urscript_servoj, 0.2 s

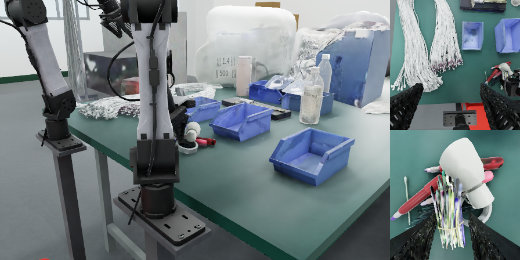R joints 54 98 58 -35 14 42, 236 -12 42, 34 5 -94, 16 -99 1, 51. L joints 12 78 100 -84 7 11, 279 300 313, 48 -2 -88, -3 -100 1, 94. Camera -289 -683 357, 63 70 -33, 74 -67 0
servoj([0.9359, 1.7047, 1.0053, -0.6138, 0.2406, 0.7322]) # right
rq_move(117) # right
servoj([0.2009, 1.3576, 1.7398, -1.4654, 0.1202, 0.1960]) # left
rq_move(0) # left

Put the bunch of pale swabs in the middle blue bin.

servoj([0.9355, 1.7055, 1.0037, -0.6119, 0.2309, 0.7267]) # right
rq_move(119) # right
